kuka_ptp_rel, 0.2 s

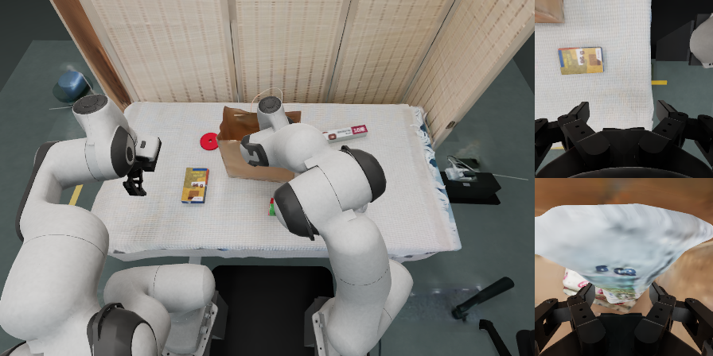R joints 50 27 -26 -115 5 148 -30, 591 4 118, 20 -7 -98, 15 -98 10, 70. L joints 8 -43 13 -152 8 111 59, 306 378 319, 2 -1 -100, -100 -2 -2, 85. Camera -122 -13 1114, 50 3 -86, 8 -100 0

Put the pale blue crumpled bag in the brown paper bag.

R: PTP_REL {A1 -0.06, A2 -0.01, A3 0.06, A4 0.00, A5 0.09, A6 0.02, A7 -0.07}
R: GRIP(69.5)
